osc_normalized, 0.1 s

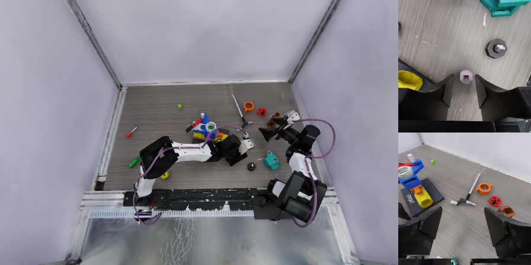R 309 -301 175, 80 59 -9, 59 -81 1, 88. L 197 -154 45, 25 -66 -70, -94 -35 0, 45. Camera -164 11 956, 49 2 -87, -1 -100 -3

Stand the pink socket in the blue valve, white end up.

[0.000, 0.000, 0.000, 0.000, 0.000, 0.000, -1.00, -0.007, 0.000, -0.002, 0.000, 0.000, 0.000, 0.06]
